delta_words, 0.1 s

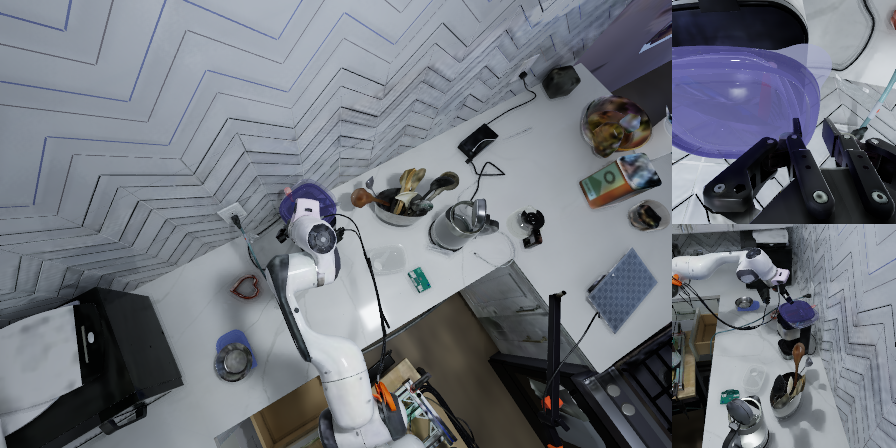R -148 1034 329, -33 86 38, -75 0 -66, 27. Camera 1348, 0 95 30, 100 0 0

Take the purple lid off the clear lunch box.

R left 1 away 2 tipaway 0 close 27
